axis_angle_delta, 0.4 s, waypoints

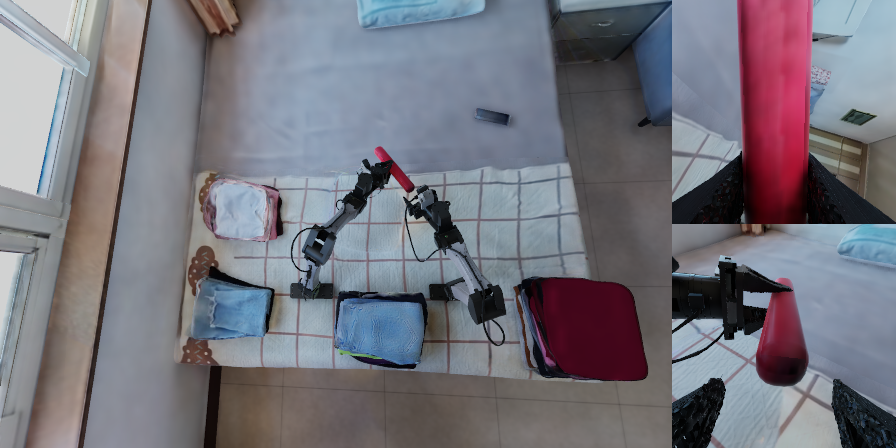R 377 -139 238, 79 48 -39, 52 -86 -1, 77. L 518 -53 198, 72 -65 -23, 30 0 95, 39. Camera 3 -7 1459, 21 14 -97, 1 -99 -14

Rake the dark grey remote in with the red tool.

right position: 2.6 1.5 -0.1; rotation: 0.28 -0.92 -0.29 3.0; gripper: 7.5
left position: 0.0 0.1 -0.1; rotation: 0.99 0.04 -0.16 0.3; gripper: 0.0
